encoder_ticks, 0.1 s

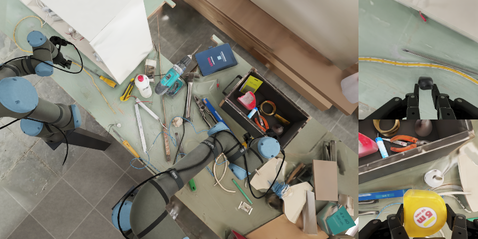R joints -98 -111 -90 -64 92 10, 615 -527 176, 11 -1 -99, -31 -95 -3, 68. L joints -34 -88 -141 -42 91 28, 298 514 35, 1 -1 -100, 47 -88 1, 25. Camera 324 -338 1374, 13 12 -98, 68 -74 0
928,787,1025,1317,3091,2157,68,1666,1046,442,1575,3083,2367,25

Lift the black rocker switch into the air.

947,703,1175,1266,3092,2166,28,1665,1069,453,1543,3083,2367,0
